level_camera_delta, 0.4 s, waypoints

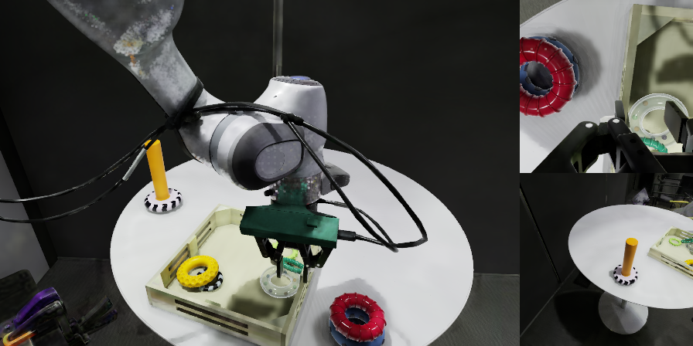R 58 455 451, 3 100 -4, -96 4 29, 43. Camera 548, 0 48 88, 100 0 0

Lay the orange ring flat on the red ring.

R339503563493538492501
